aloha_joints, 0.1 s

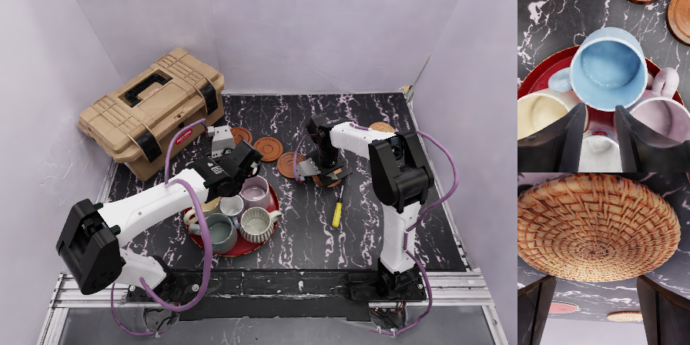R joints 22 121 82 -51 10 -92, 385 -224 16, 8 -16 -98, 91 40 1, 78. L joints -46 83 61 -38 -42 -49, 291 134 150, 73 20 -65, 26 -97 0, 28. Camera -126 22 852, 51 2 -86, 0 -100 -3
[-0.808, 1.453, 1.060, -0.657, -0.730, -0.858, 0.30, 0.379, 2.105, 1.433, -0.888, 0.173, -1.612, 0.85]

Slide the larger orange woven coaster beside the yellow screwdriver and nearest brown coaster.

[-0.808, 1.453, 1.060, -0.657, -0.730, -0.858, 0.30, 0.383, 2.076, 1.429, -0.912, 0.124, -1.634, 0.86]
